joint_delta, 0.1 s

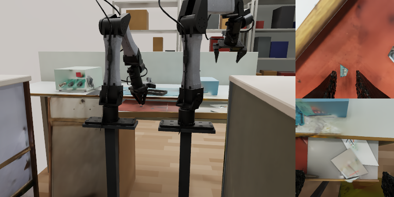R joints -45 88 94 -76 -21 -43, 275 -340 255, 48 2 -88, 2 -100 -2, 94. L joints -8 96 53 -36 9 38, 308 76 29, 16 -19 -97, -74 -67 1, 26. Camera -828 -113 300, 97 13 -21, 14 -99 0

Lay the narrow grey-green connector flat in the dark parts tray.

L497515491526498496501
